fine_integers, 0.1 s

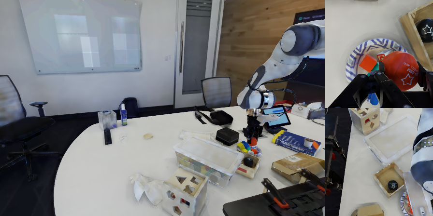R 546 -186 115, -19 1 -98, -7 100 3, 49. Camera -151 621 662, 89 -29 -35, -30 -95 1
54645,-18598,11489,1136,-29484,-325,4942

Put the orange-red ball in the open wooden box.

52359,-15051,12447,-2308,-29051,-1998,877
